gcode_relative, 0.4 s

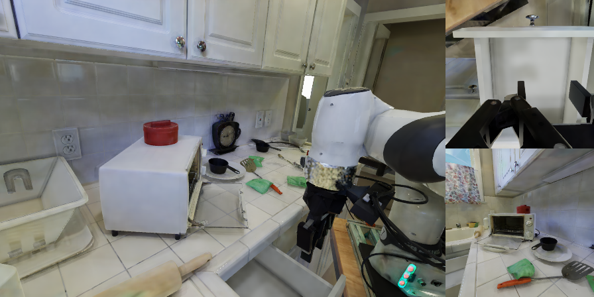R 266 211 83, -2 1 -100, 46 89 0, 53. Camera 348 647 435, 29 -90 -31, -94 -33 6

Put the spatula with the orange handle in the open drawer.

G91 G1 X0.5 Y-0.3 Z0.3 A0.2 B-0.2 C0.2 S52.8
